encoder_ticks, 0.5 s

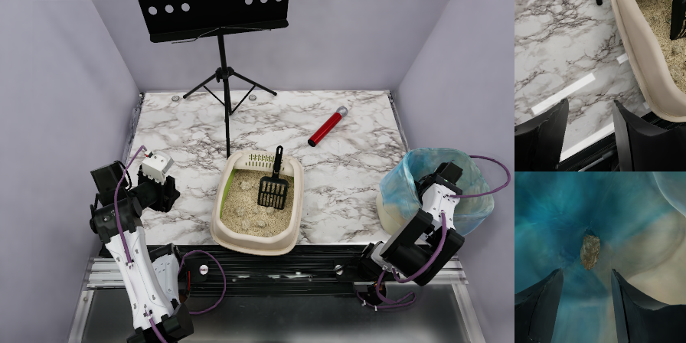R joints -43 72 44 -44 0 0, 170 -454 57, 22 -20 -95, -67 -75 0, 52. L joints 24 40 59 -67 41 37, 179 288 235, 72 -39 -57, -47 -88 0, 47. Camera -161 42 950, 48 0 -88, 0 -100 0
1561,2870,2544,1549,2043,2044,52,2323,2507,2714,1285,2516,2466,47

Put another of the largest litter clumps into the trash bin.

1560,2868,2544,1543,2044,2042,52,2323,2507,2714,1285,2516,2466,47
